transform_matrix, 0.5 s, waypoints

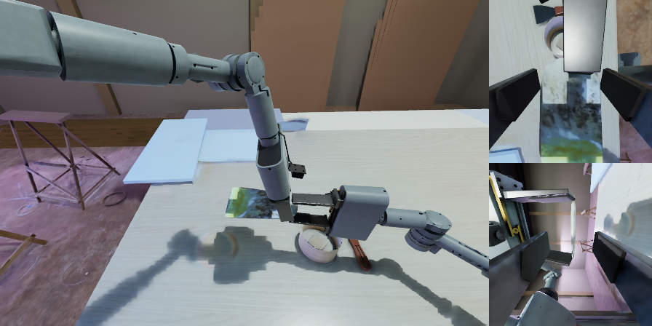R 616 -118 200, 13 99 0, 0 0 -100, 60. L 628 -94 212, -3 -27 -96, -99 12 0, 83. Base. Camera 302 -2 578, 80 1 -60, 0 -100 -2
right matrix: 0.992 0.004 0.129 0.616 -0.129 0.004 0.992 -0.118 0.003 -1.000 0.004 0.200; gripper: 0.060
left matrix: -0.112 -0.993 -0.028 0.628 -0.955 0.115 -0.273 -0.094 0.274 -0.004 -0.962 0.212; gripper: 0.083
base: 0.000 0.000 0.000

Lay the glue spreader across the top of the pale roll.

left matrix: -0.110 -0.993 -0.030 0.630 -0.954 0.114 -0.277 -0.097 0.279 -0.002 -0.960 0.213; gripper: 0.043
